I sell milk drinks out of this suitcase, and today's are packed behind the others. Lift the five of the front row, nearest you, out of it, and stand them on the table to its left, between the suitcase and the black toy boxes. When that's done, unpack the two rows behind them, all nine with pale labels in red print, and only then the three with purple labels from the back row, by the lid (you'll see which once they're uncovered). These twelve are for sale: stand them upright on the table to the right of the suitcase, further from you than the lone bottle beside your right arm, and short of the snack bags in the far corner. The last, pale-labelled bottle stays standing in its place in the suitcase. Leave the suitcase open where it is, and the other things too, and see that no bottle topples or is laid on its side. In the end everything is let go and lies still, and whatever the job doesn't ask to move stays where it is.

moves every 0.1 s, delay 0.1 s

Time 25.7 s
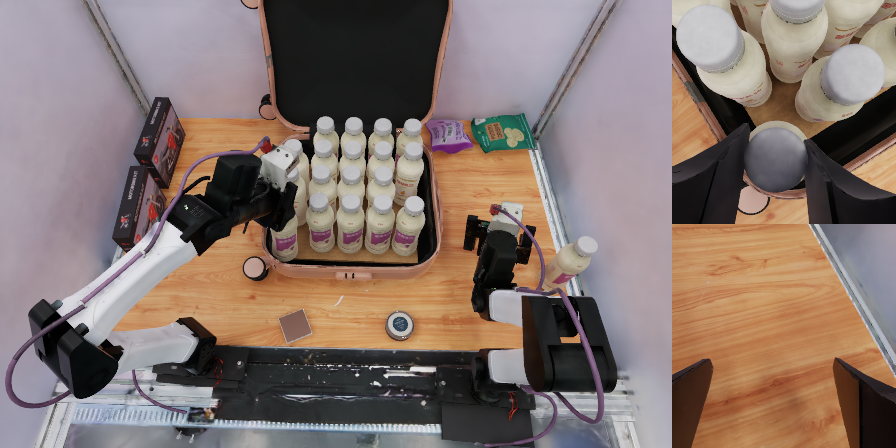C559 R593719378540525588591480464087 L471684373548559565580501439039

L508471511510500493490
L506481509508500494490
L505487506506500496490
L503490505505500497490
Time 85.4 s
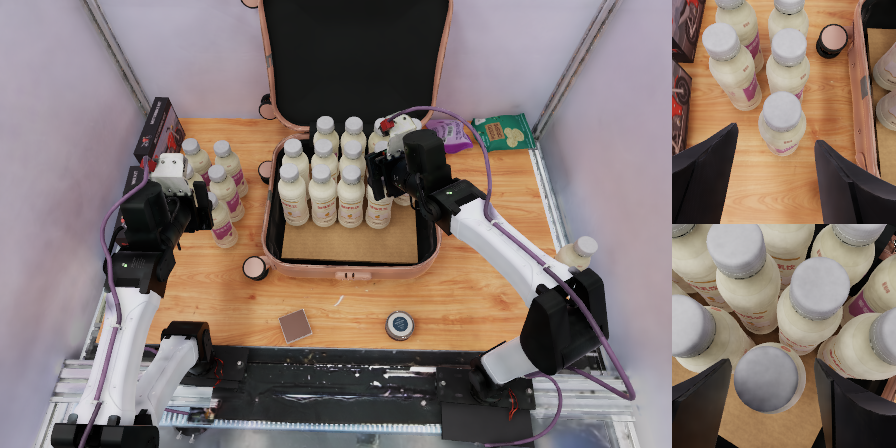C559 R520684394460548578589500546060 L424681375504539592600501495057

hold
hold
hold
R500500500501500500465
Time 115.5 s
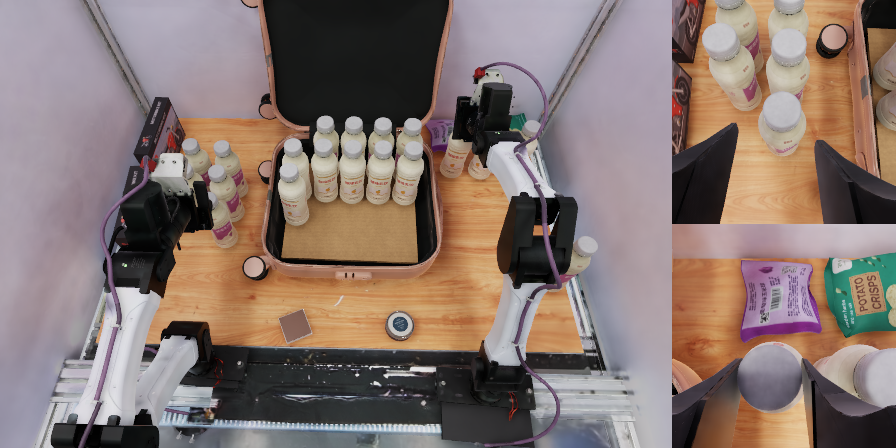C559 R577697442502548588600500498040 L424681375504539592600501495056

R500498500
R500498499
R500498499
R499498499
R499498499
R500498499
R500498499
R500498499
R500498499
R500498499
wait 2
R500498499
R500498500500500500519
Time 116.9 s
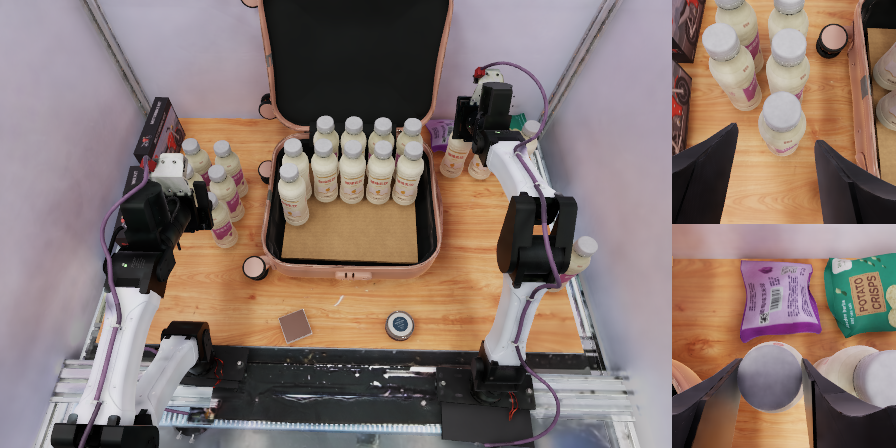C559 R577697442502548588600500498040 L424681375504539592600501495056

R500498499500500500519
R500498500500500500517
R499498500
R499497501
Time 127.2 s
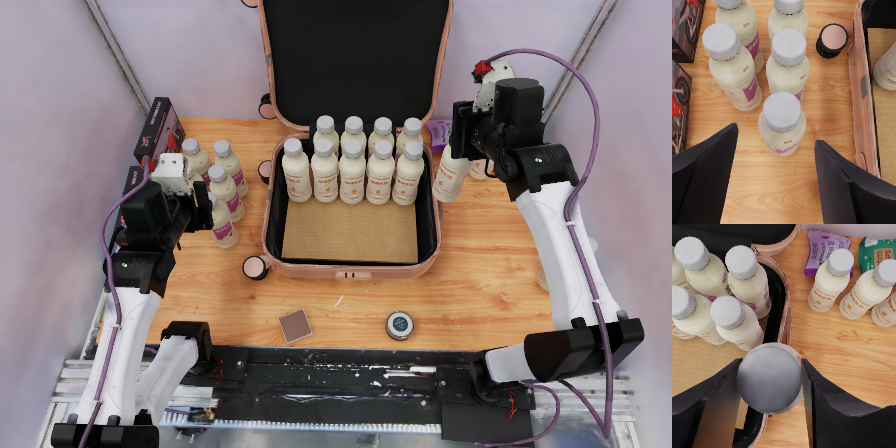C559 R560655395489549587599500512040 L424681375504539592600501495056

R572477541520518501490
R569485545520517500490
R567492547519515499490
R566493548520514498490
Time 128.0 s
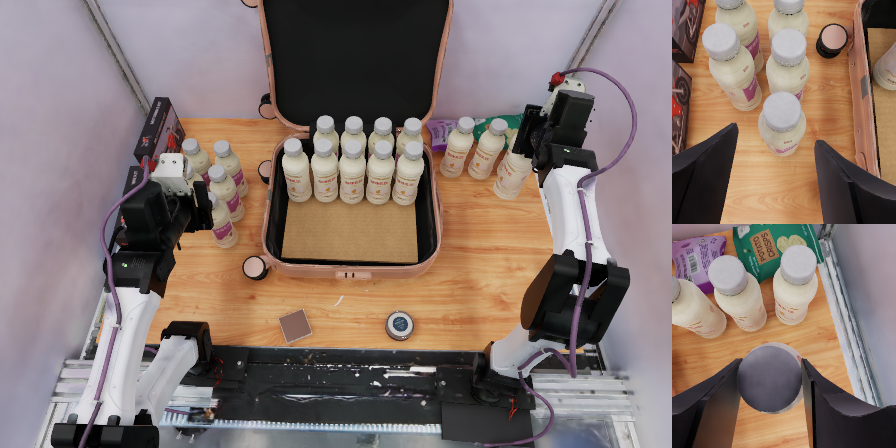C559 R605679412523550583597499474040 L424681375504539592600501495056

R536486536522504494490
R526481532522502494490
R516472527522501494490
R510463524522500494490
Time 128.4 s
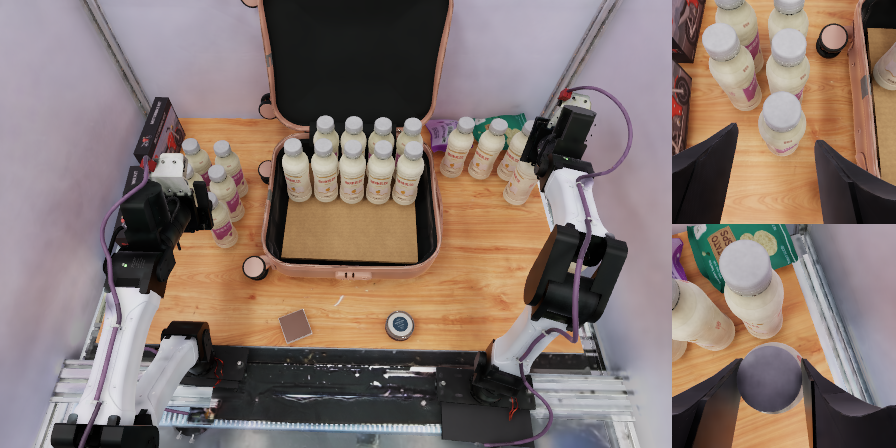C559 R616693417529550582595499467040 L424681375504539592600501495056

R506481517513499497490
R503503510504499500490
R503500509503499500490
R502498508503499500490
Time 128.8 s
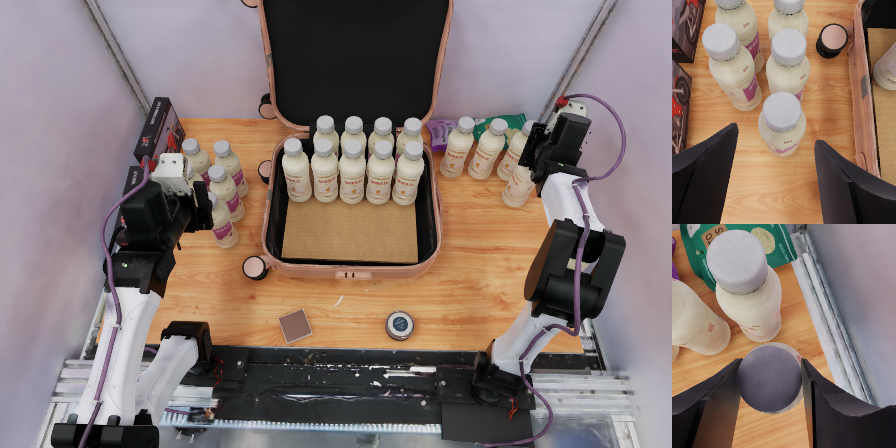C559 R616697418529549582594499467040 L424681375504539592600501495056

R502498506
R502497506
R501497506
R501497506
R501497505
R501498504
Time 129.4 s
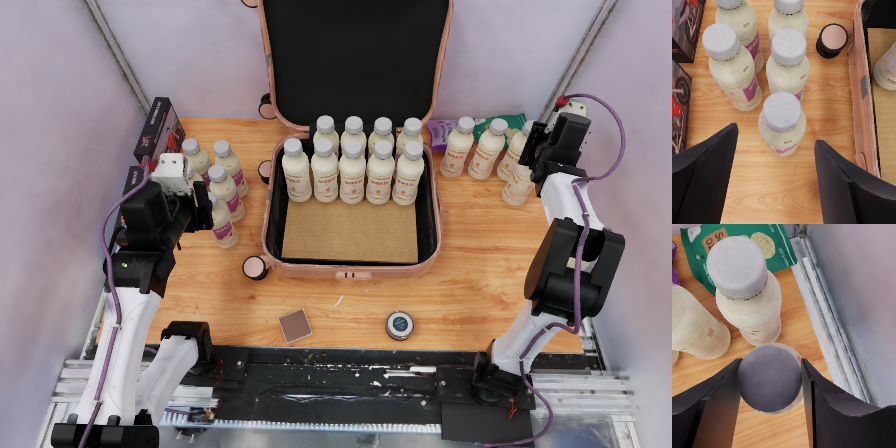C559 R617697419529547583594499467040 L424681375504539592600501495056

R501498503
R501498502
R500498501
hold
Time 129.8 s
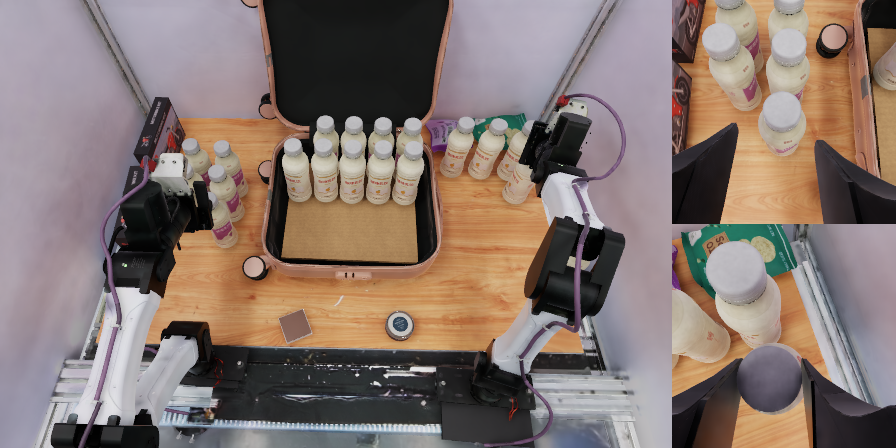C559 R617697420529547584595500468040 L424681375504539592600501495056

R500498500
R500498500
R500498500
R500498500
R500498500
R500498500
R500498499
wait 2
R500498499
R500498499
R500498500
hold
R500498500500500500520
R500498500500500500520
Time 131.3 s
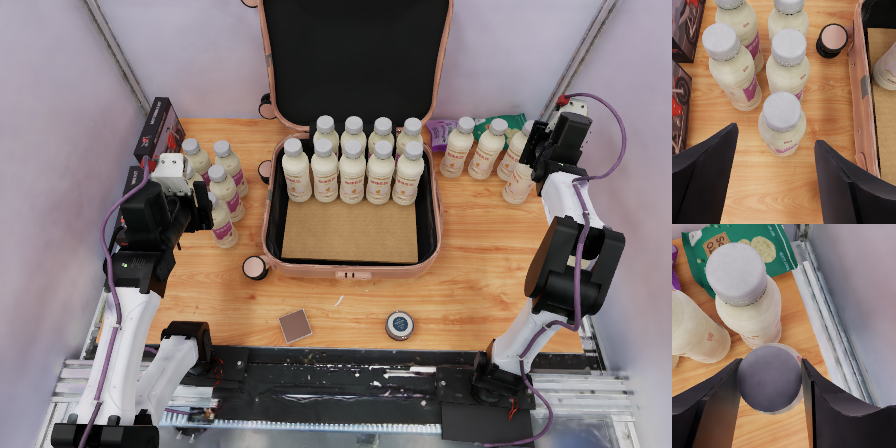C559 R617697420529547584595500468041 L424681375504539592600501495056

R500499500500500500518
R499501499
R499503498
R499503498
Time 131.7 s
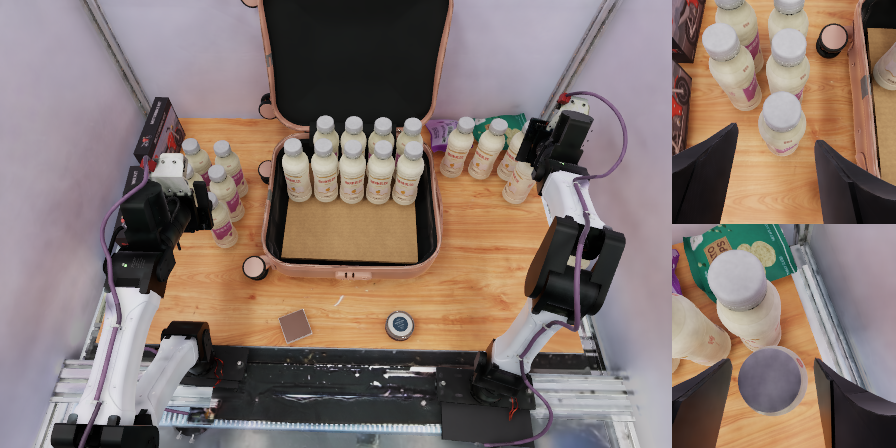C559 R617696420529546584595500468059 L424681375504539592600501495056

R499503498
R496491490
R493479482
R489463474
R486448469
R471446473502496500500
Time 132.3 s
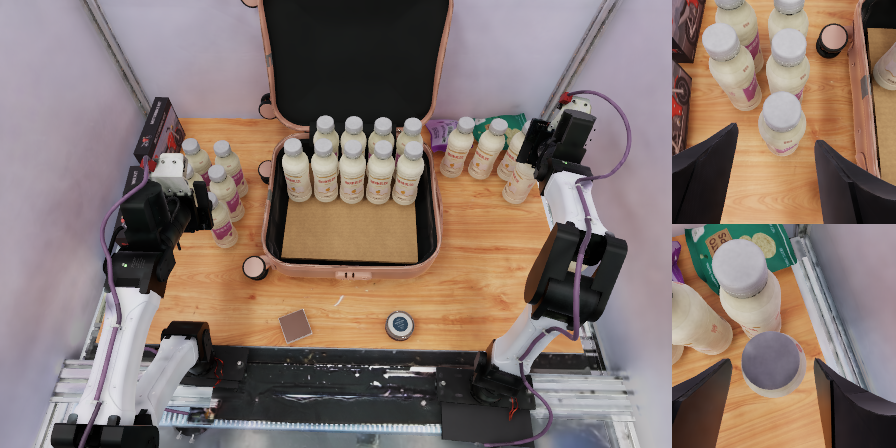C559 R616692416528548583595500468059 L424681375504539592600501495056

R457451480501492500500
R437464486499487500500
R421475488497483501500
R415484488496480501500
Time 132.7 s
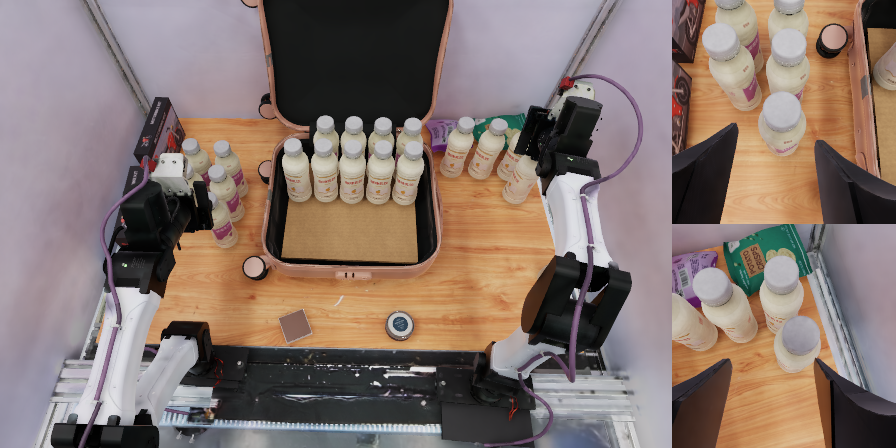C559 R604676411522545587597500475059 L424681375504539592600501495056

R416485487497480501500
R417486487498480500500
R416487488499479500500
R416490488499479500500
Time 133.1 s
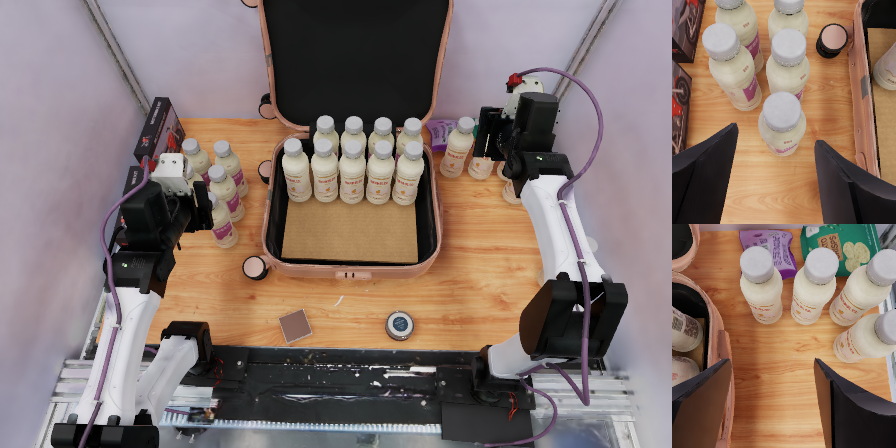C559 R577673408502548588600500497059 L424681375504539592600501495056

R419492489500480500500
R429496491500482500500
R438499494501485500500
R456503498501489500500
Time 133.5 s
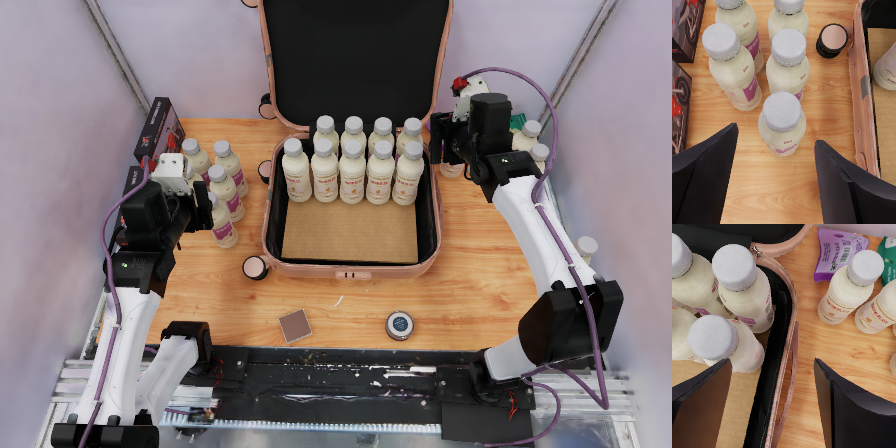C559 R551671405483549586598500519059 L424681375504539592600501495056

R468507503501493500500
R481507506500496500500
R488506507
R492504506
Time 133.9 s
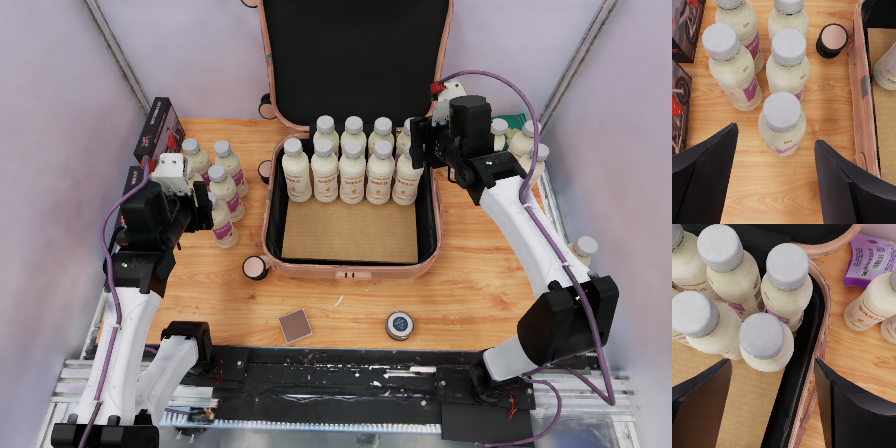C559 R543673404477550584596500527059 L424681375504539592600501495056

R493500505
R493499505
R493499505
R494499505
R496499504
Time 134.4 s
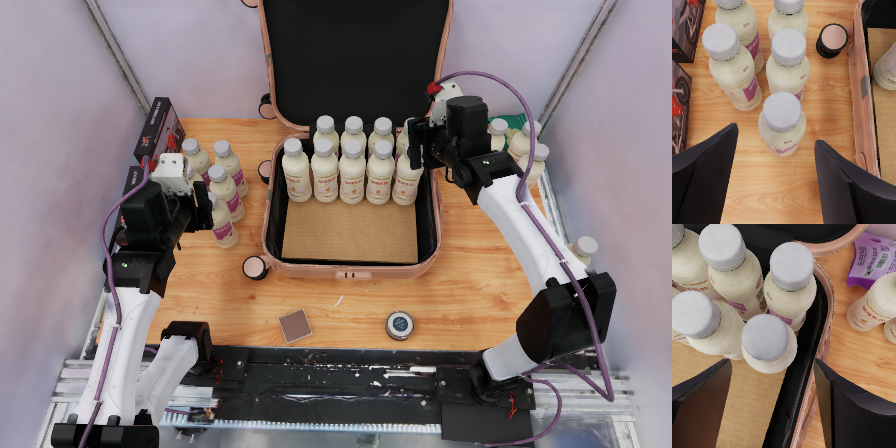C559 R542674404476550583596500527059 L424681375504539592600501495056

R498498503
R499497502
R500498501
hold
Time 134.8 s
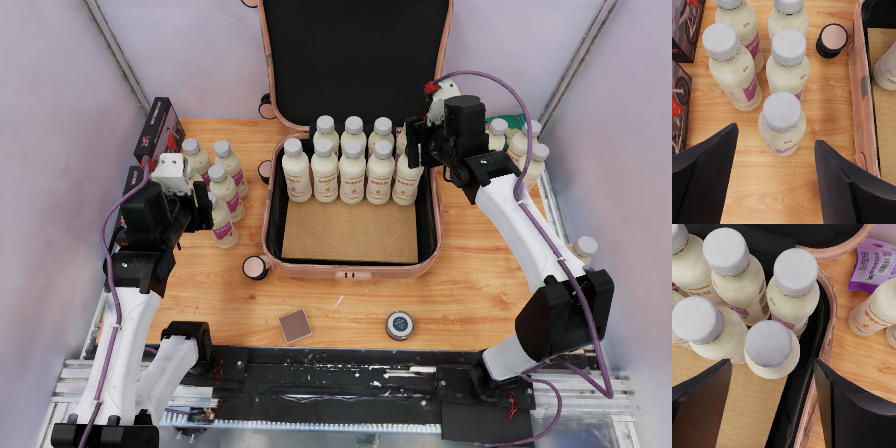C559 R541673405475549584596500528059 L424681375504539592600501495056

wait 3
R499508504
R497516509
R496525514
R495533516
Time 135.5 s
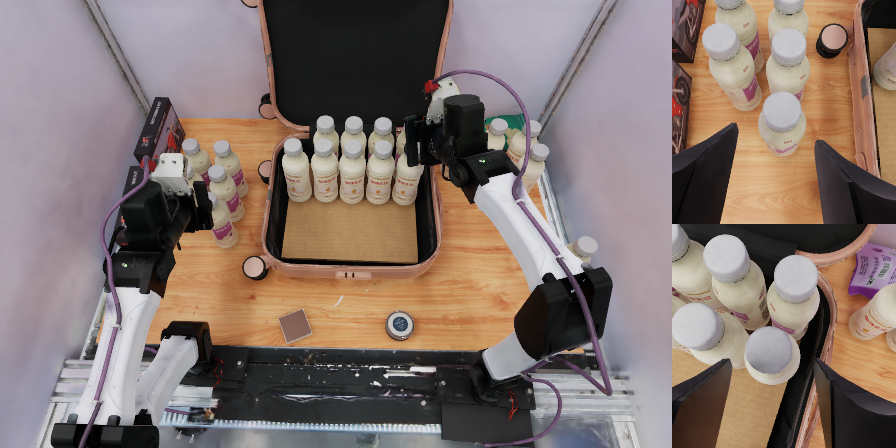C559 R540674407475547584596500528059 L424681375504539592600501495056

R496534512
R496531508
R498521503
R499514500
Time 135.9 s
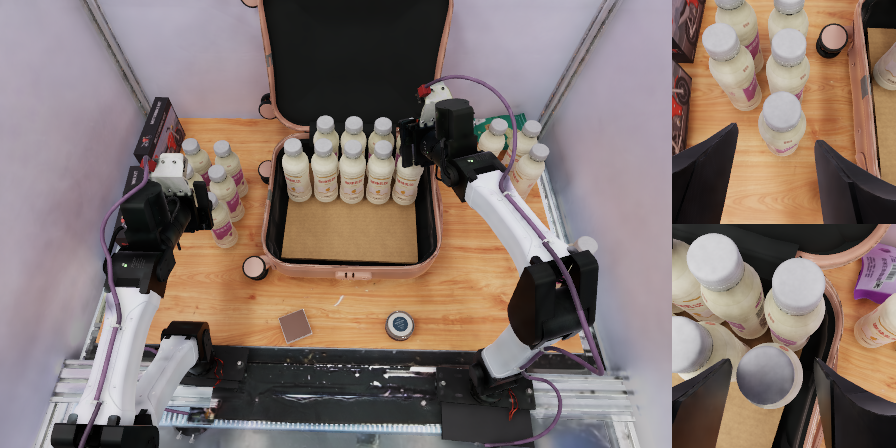C559 R539680411475548584596500528059 L424681375504539592600501495056

R500511498
R500513497
R501515496
R501515495497500499500
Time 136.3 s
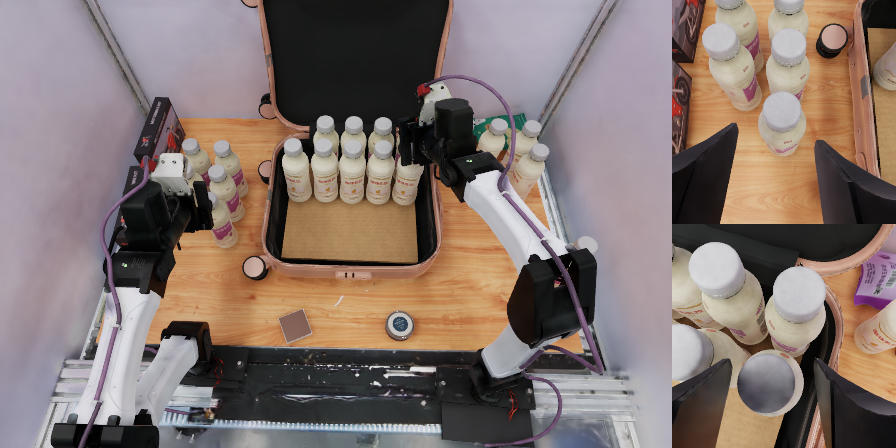C559 R539680412475546585596500528059 L424681375504539592600501495056

R501514495
R500508497
hold
hold
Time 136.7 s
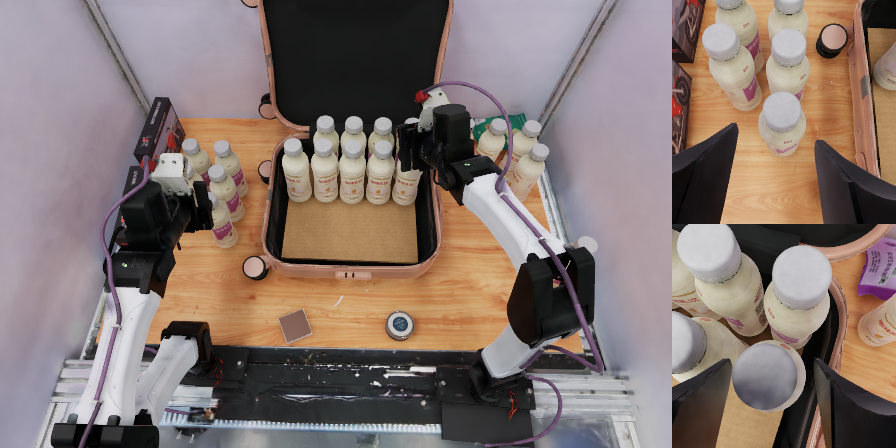C559 R539684411475549584596500528059 L424681375504539592600501495056

hold
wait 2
R501499500500500500465
R501499500500500500465
R501499500500500500476
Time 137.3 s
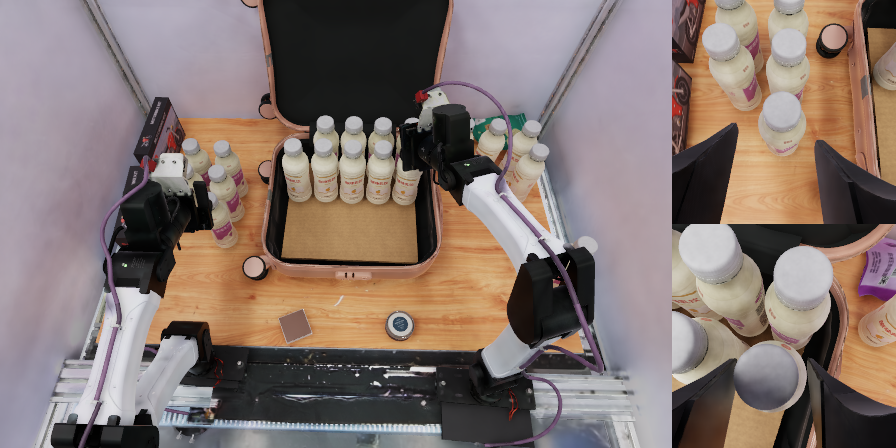C559 R539684411475549584596500528045 L424681375504539592600501495056

R501499500500500500485
R501499500500500500485
R501499500500500500485
R500476502505500501490
R500453505509500502490
R501424504512501503490
R503395504515501504490
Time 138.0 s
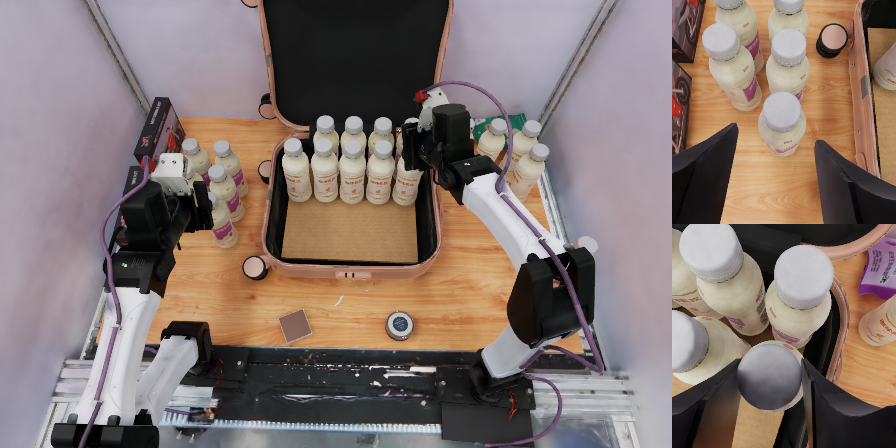C559 R539684411475550583596501528040 L424681375504539592600501495056

R507375506519502505490
R512370506521503506490
R524395503517506504490
R537424501511509502490
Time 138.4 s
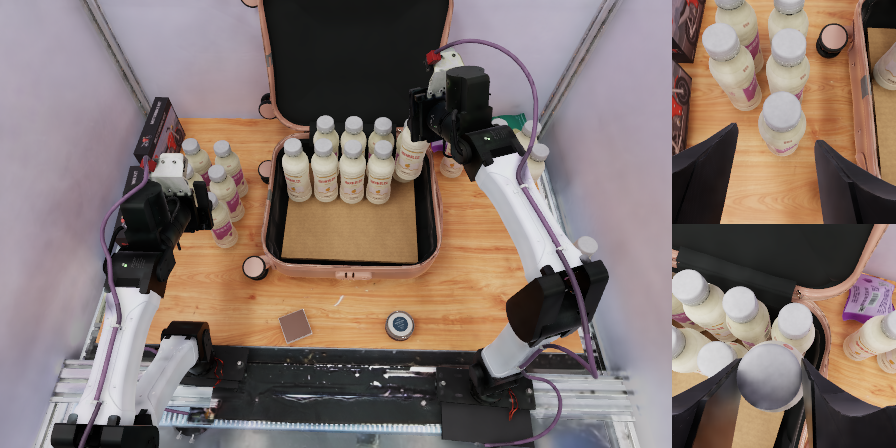C559 R539656411475541587596500528040 L424681375504539592600501495056

R554454503506513501490
R565469505505516501490
R574481511507518501490
R579484515511519501490
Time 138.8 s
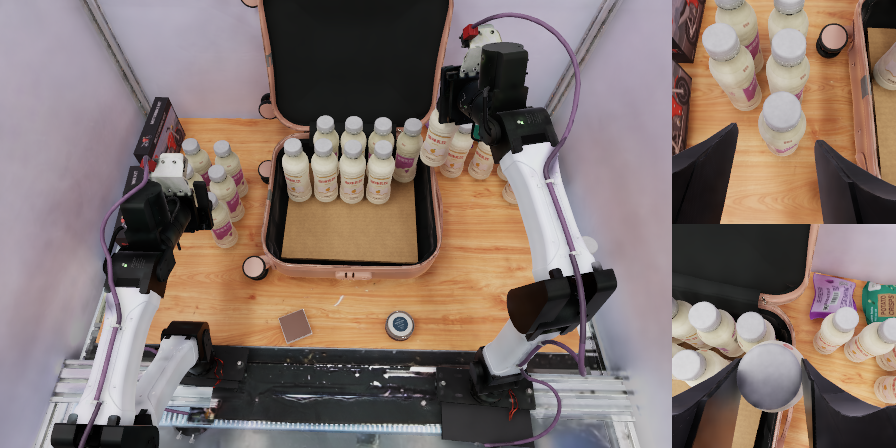C559 R555649412486543589599500515040 L424681375504539592600501495056

R576496521514518500490
R572507525516517500490
R563511527518514499490
R557506529522512498490
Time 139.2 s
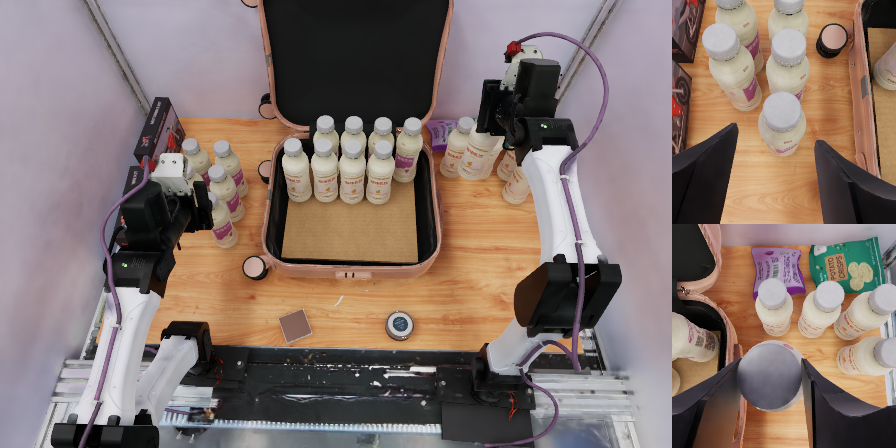C559 R580666415504551586600500495040 L424681375504539592600501495056

R546500532525510497490
R539499534525508497490
R527495532524505496490
R519493529523503496490
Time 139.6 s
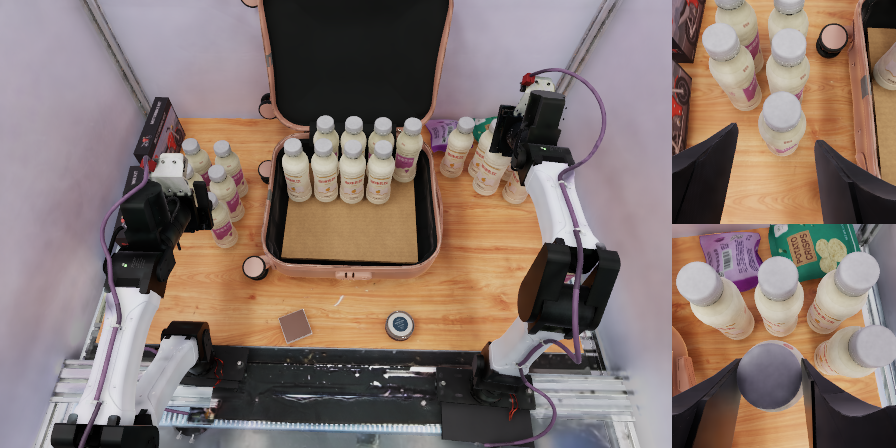C559 R593684418513550586599500485040 L424681375504539592600501495056

R513483524522502496490
R509472522521501496490
R507487515512501498490
R506507508502501500490
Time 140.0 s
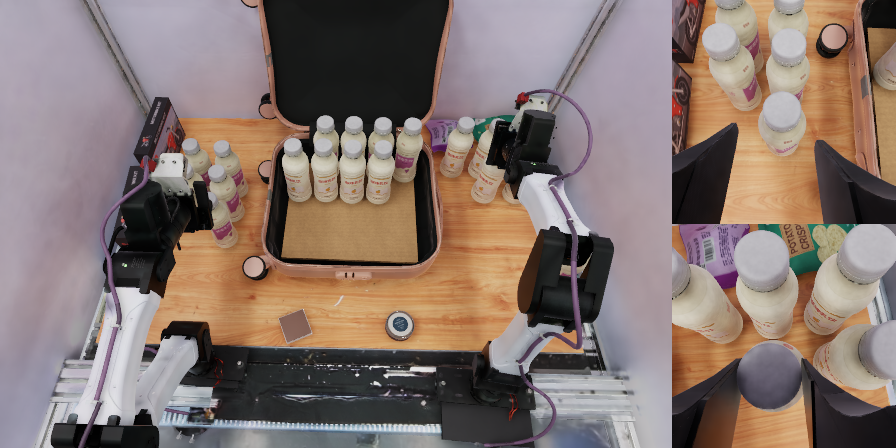C559 R595695420514549586599500483040 L424681375504539592600501495056

R506505507
R506499507503501500490
R506498505
R505498505
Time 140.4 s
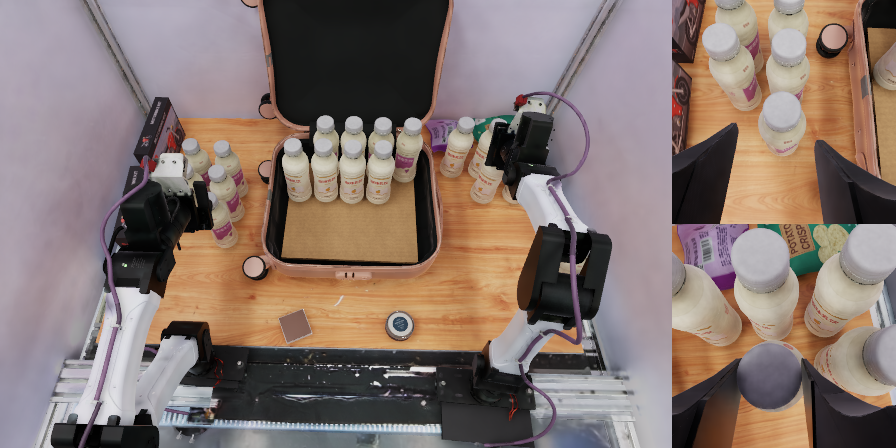C559 R595697420514549586599500483040 L424681375504539592600501495056

R505498505
R506498504
R505498504
R504498503
R502498502
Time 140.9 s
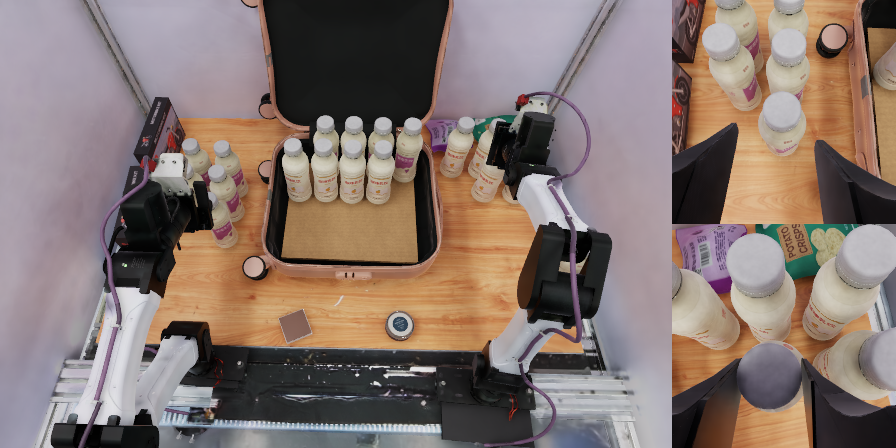C559 R596697421515547587599500483040 L424681375504539592600501495056

hold
hold
hold
hold
R500499500500500500520
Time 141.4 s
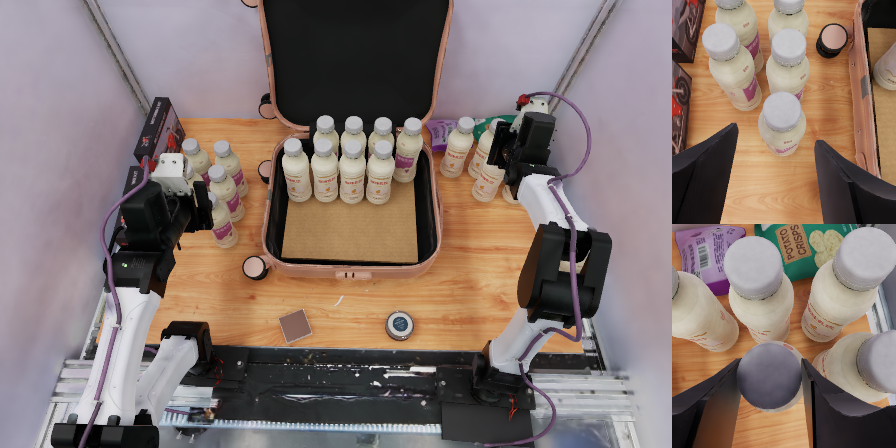C559 R596697421515547587599500483040 L424681375504539592600501495056

R500499500500500500520
R500499500500500500518
hold
hold
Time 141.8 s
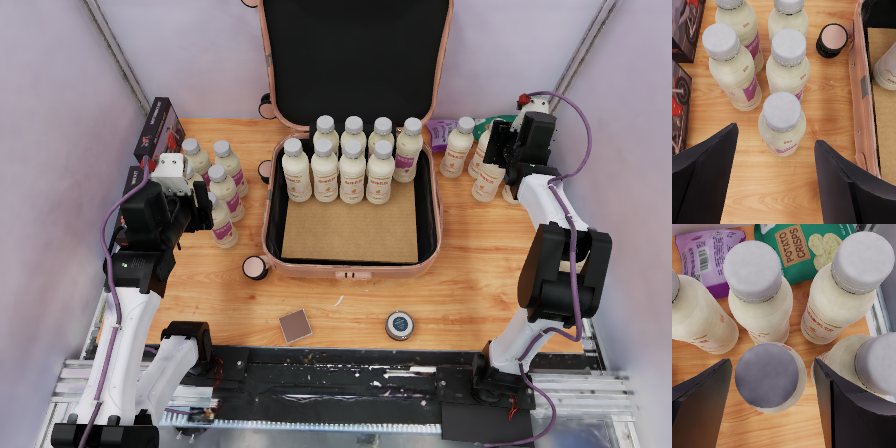C559 R597697422515546587598500483059 L424681375504539592600501495056

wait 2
R498489491
R496477483
R493463474
R491447467
R477439470502496499500
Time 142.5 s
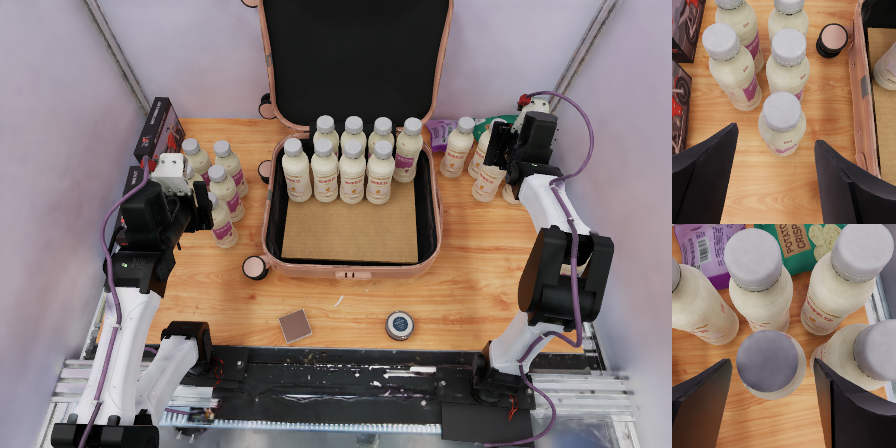C559 R596694418515549586598500483059 L424681375504539592600501495056

R463443475501492499500
R442460479498487500500
R425476480495483500500
R417486479494481500500
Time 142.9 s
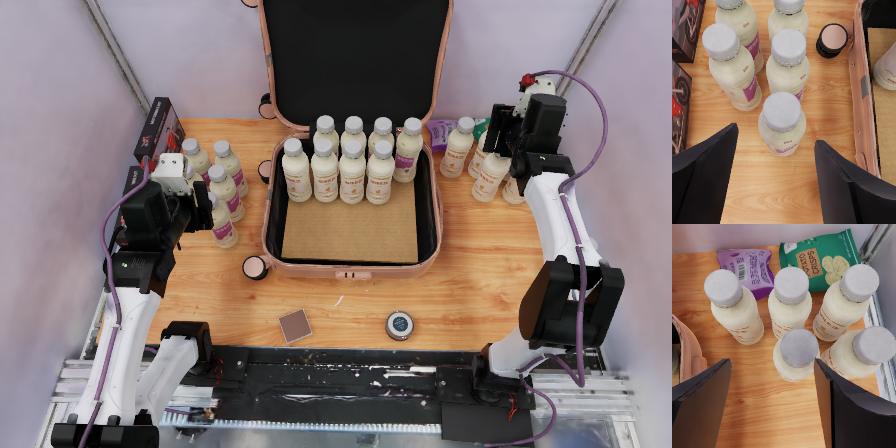C559 R585676414508543590600500491059 L424681375504539592600501495056

R417487478495480500500
R420486479497481499500
R421484480498481499500
R422487481499481499500
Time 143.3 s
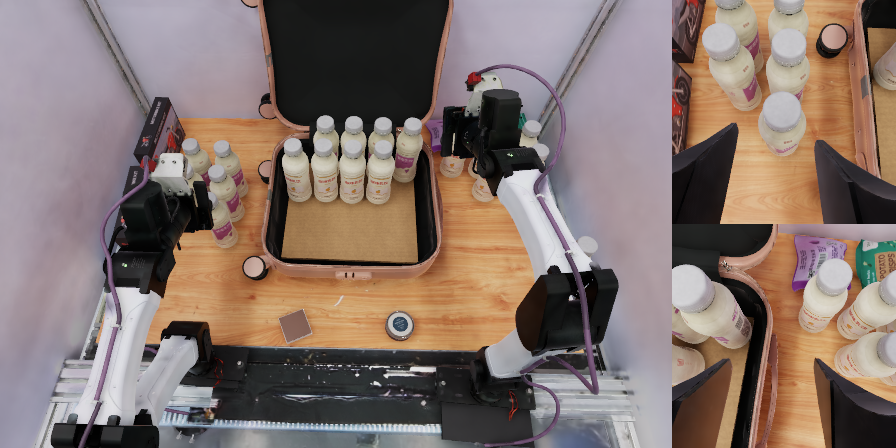C559 R558673411488547587599501513059 L424681375504539592600501495056

R423491483499481499500
R434501487498484499500
R442510491496487498500
R459517495496491498500
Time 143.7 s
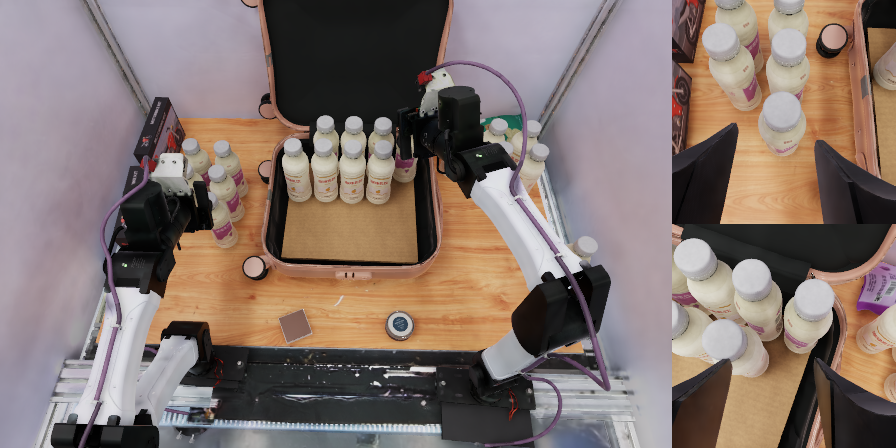C559 R534668407470545584594501533059 L424681375504539592600501495056

R471517497497494498500
R485511498498497498500
R493505499
R496502499
